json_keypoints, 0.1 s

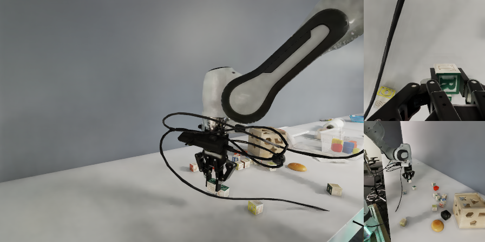R 444 181 75, -1 1 -100, 100 7 -1, 30. Camera 142 590 372, 73 -66 -19, -67 -74 1
{"arm": {"points": [445.2, 179.3, 195.2, 419.2, 178.8, 75.4, 469.2, 182.4, 75.0]}}

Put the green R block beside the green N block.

{"arm": {"points": [453.1, 179.1, 160.6, 443.4, 179.0, 40.6, 463.6, 179.2, 40.7]}}
